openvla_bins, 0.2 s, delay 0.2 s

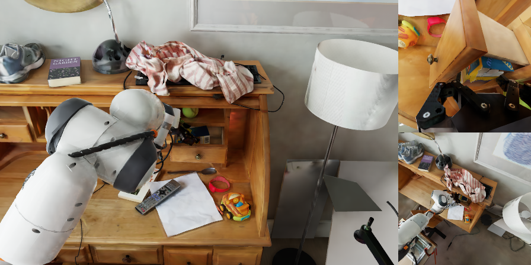R -22 5 1289, 62 26 74, -45 -65 61, 76. Camera 983, 1 -81 -58

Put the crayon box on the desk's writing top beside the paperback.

128 128 128 128 128 129 104
